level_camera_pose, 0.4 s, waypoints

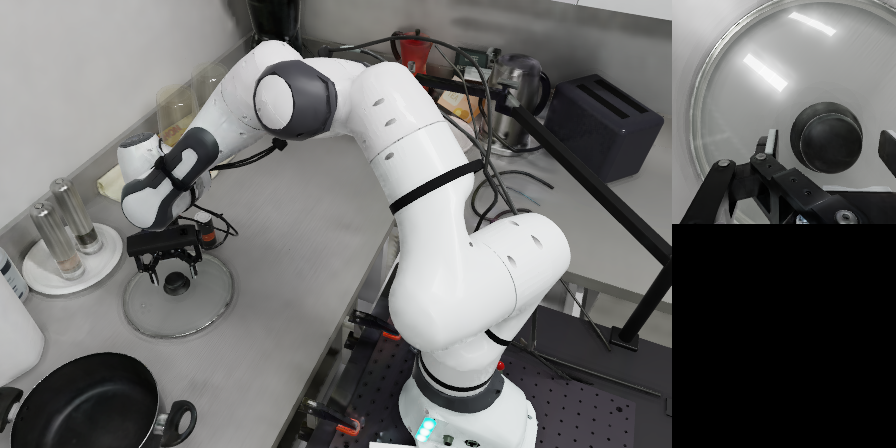R -359 930 752, 6 98 -21, -97 0 -25, 77. Camera 984, 0 71 71, 100 0 0
R410733438506598479403500475077

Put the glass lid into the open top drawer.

R409733438505598479403500476017
